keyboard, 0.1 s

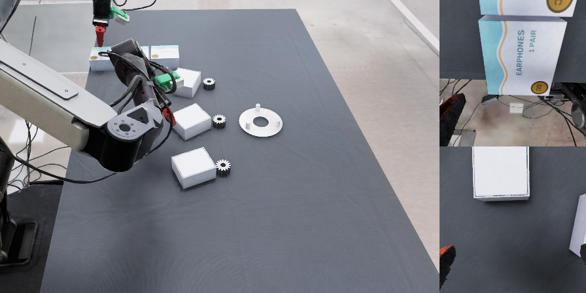R -133 686 815, 27 92 29, 59 8 -81, 99. L -391 705 1236, -17 99 -3, 11 -1 -99, 99. Camera 820, 3 71 71, 100 -4 0

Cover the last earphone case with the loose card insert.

R> a1 r1 s1
